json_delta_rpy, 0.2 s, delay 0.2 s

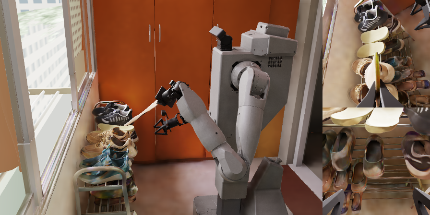R 444 -240 9, 93 0 -38, 0 -100 0, 89. L 451 65 305, 42 -73 -53, -77 3 -64, 4. Base. Camera 576 1659 857, -8 -94 -34, -100 9 0

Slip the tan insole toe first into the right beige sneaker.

{"left": {"position": {"x": 11.1, "y": -0.1, "z": -12.6}, "rotation": {"roll": -0.1, "pitch": 0.1, "yaw": 0.5}, "grip": 0.00}}
